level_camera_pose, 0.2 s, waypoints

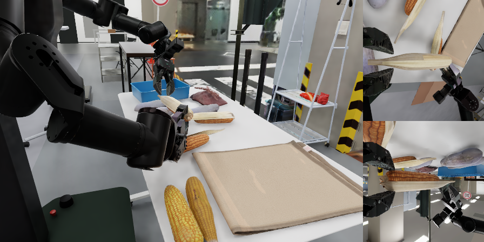R 21 314 775, 29 0 96, 0 -100 0, 43. L -71 299 972, 4 64 -77, -80 -43 -41, 32. Camera 426, 0 40 92, 100 0 0
R505578444529500596500400500043 L482575493504564423420457459032

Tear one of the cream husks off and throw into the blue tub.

R505578444528500596500400500032 L482576492504564423420456460032
